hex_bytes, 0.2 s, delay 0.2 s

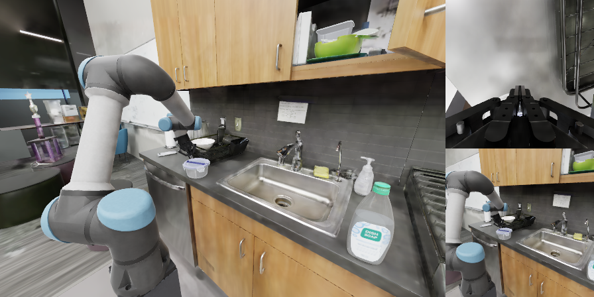R -213 373 982, 32 95 -7, 85 -25 46, 1. Camera 568, -1 31 95, 100 3 0

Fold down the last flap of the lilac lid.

5047E986A80396D860FFF
